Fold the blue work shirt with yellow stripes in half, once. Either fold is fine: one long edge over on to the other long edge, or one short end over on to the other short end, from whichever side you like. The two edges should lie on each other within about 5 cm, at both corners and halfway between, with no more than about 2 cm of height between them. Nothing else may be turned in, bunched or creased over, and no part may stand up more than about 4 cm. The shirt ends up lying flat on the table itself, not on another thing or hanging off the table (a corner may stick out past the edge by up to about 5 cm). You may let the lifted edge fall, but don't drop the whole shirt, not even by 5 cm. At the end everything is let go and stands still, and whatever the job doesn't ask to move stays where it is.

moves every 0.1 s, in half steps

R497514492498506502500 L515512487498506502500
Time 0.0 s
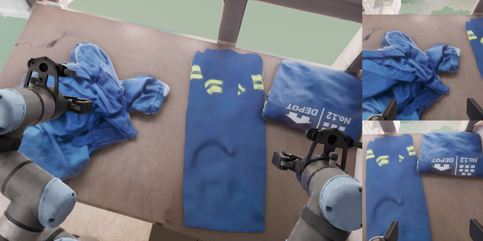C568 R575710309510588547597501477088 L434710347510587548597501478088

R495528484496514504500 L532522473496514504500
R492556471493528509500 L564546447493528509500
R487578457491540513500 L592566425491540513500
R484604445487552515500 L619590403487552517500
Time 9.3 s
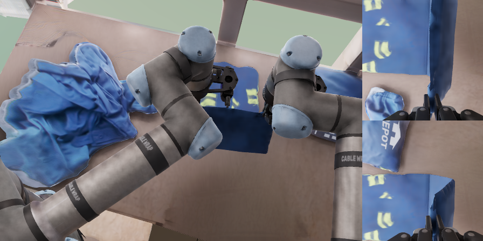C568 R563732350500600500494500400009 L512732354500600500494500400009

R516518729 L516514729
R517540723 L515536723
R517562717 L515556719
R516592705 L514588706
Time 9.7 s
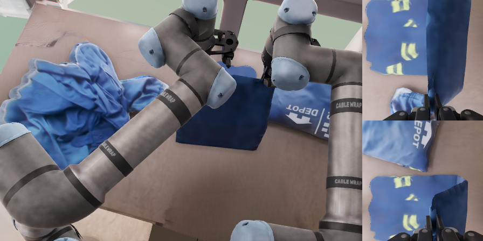C568 R565735377500600500494500400009 L514735381500600500494500400009

R515616693 L513612696
R513646673 L512642676
R512666656 L510662658
R510686636 L509682638
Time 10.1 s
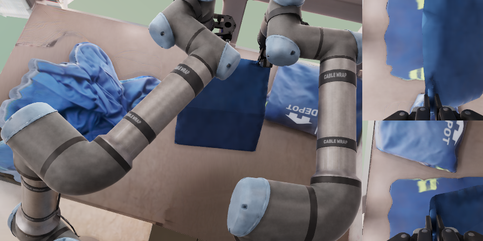C568 R567751399500600500494500400010 L515751402500600500494500400009

R509698620 L507694622
R509704614 L507700614
R509706612 L507700612
R508698606 L508694606
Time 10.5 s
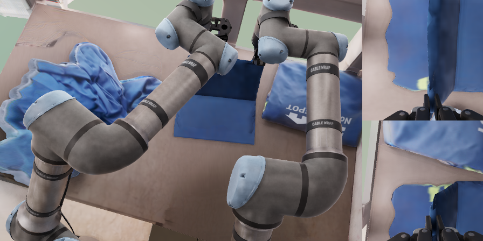C568 R568774413500600500494500400010 L516774417500600500494500400009

R508692600 L508688602
R506676582 L504670584
R505658566 L503654568
R504628546 L502626548
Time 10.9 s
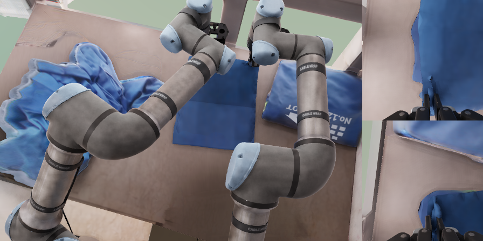C568 R568795423500600500494500400010 L517794427500600500494500400009

R504604532 L501602534
R504572520 L502570522
R503546512 L501546512
R502528506 L501526508
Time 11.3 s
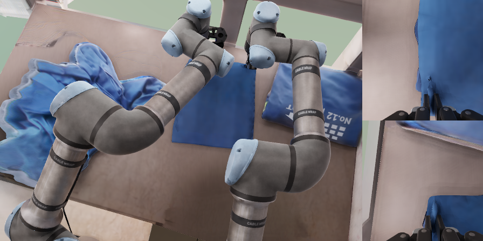C568 R569804426500600500494500400011 L517803430500600500494500400010

R502516504 L500516504
R502508502 L500510502
R502504502 L500506502
L500504502
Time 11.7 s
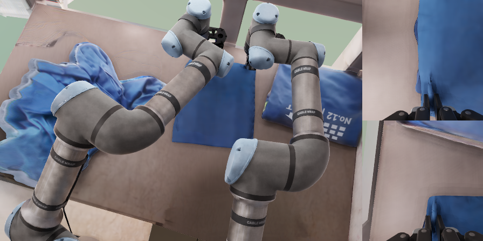C568 R569806427500600500494500400011 L517805430500600500494500400010

R502496500
R502496500
R502496498
R502496498
R502496498
R500496498
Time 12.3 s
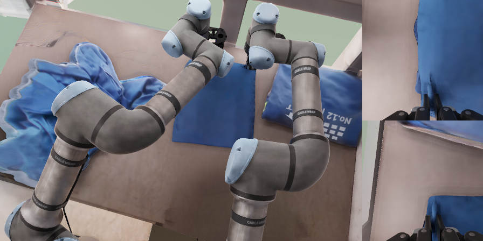C568 R569806427500600500494500400011 L517805431500600500494500400010

hold
hold
hold
hold
hold
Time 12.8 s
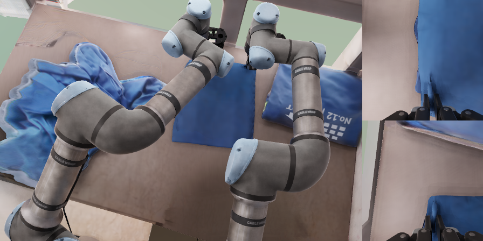C568 R569806426500600500494500400011 L517805431500600500494500400010

R500504500500500500534 L500502500500500500535
R500506500500500500534 L500504500500500500535
R500486498500500500540 L500486498500500500540
R500468498500500500540 L500466496500500500540
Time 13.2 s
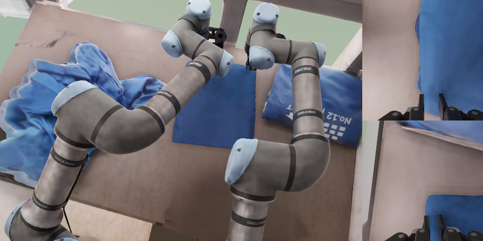C568 R569806426500600500494500400022 L517805431500600500494500400028

R497432484500500500540 L500432480500500500540
R496398470500500500540 L501398466500500500540
R493374440500500500540 L501374436502500500539
R493362412500500500537 L499362408500500500538
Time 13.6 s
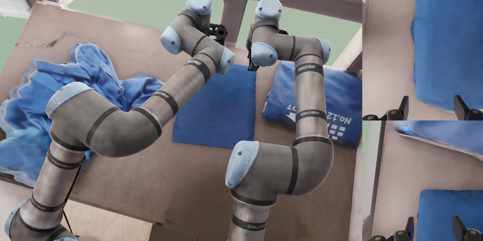C568 R569795423500600499494500400056 L516795427500600500494500400067

R491368388500500500536 L497368386500500500527
R490378374500500500528 L496378372500500500514
R491402382500500500514 L497402380
R492424396 L496424392
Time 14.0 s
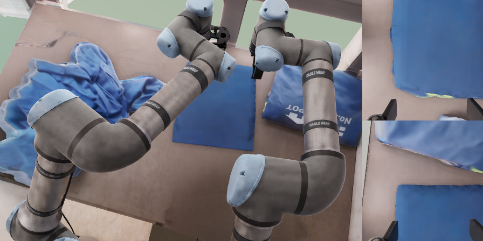C568 R568781409501600499493499400088 L516780413500600500494500400088

R494450428 L498450424
R494470454 L500470450
R496484476 L502482472
R497492490 L503490486
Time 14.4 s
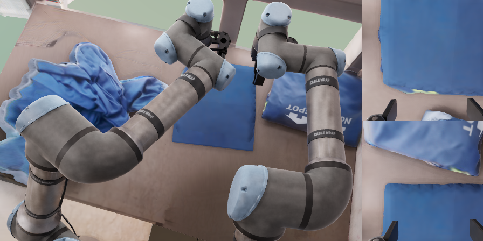C568 R568776402501600499493499400088 L515775406499600500494500400088

R498496496 L503494492
L502496496
L502498496
hold
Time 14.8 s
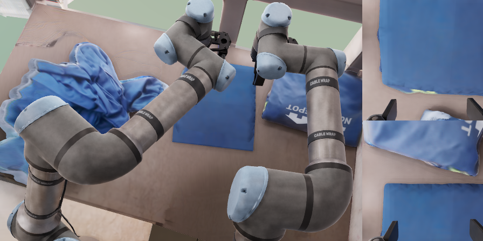C568 R567776401501600499493499400088 L515775406499600500494500400088

hold
hold
hold
hold
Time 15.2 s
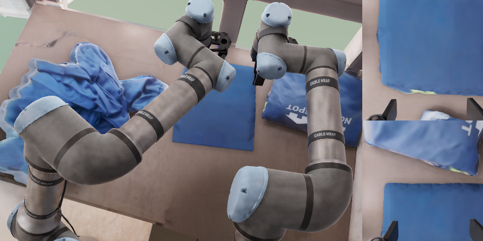C568 R567776402500600499493499400088 L516775405500600500494500400088

hold
hold
hold
hold
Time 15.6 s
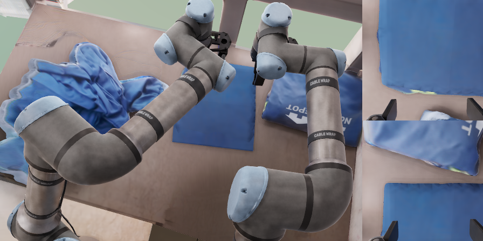C568 R567776402500600499493499400088 L516775405500600500494500400088

hold
hold
hold
hold
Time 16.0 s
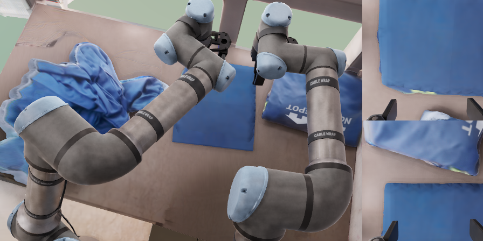C568 R567775402500600499493500400088 L516775405500600500494500400088

done
